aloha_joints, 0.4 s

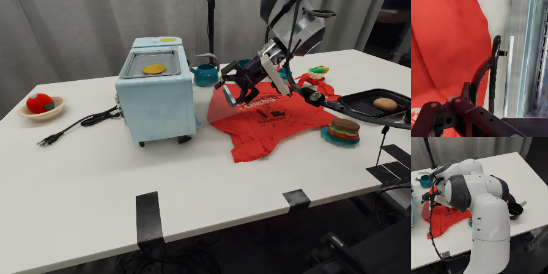R joints -29 47 28 -98 48 134 -34, 687 99 72, 17 77 -62, 13 60 79, 88. Camera 137 378 391, 73 -28 -62, -38 -93 -3
[-0.498, 0.826, 0.486, -1.709, 0.831, 2.347, -0.587, 1.00]

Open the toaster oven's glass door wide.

[-0.463, 0.837, 0.455, -1.684, 0.824, 2.364, -0.556, 1.00]
